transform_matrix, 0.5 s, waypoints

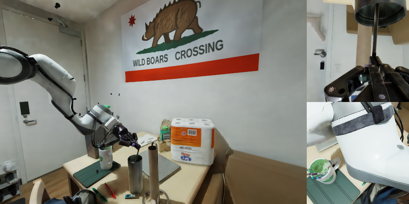R 628 -143 266, 16 -89 -42, 98 18 0, 6. Camera 224 -624 575, 74 66 -11, 67 -75 -2
matrix: -0.073 0.984 0.160 0.628 0.413 0.176 -0.894 -0.143 -0.908 0.000 -0.419 0.266; gripper: 0.006

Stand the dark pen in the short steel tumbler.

matrix: -0.071 0.985 0.157 0.630 0.409 0.172 -0.896 -0.138 -0.910 0.000 -0.415 0.219; gripper: 0.000
